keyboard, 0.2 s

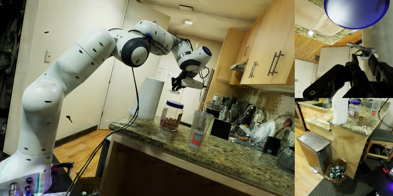R 209 82 1236, -20 70 68, -95 4 -32, 25. Camera 341, 4 15 99, 97 -26 0

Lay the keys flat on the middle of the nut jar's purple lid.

> d5 f11 s4 x25
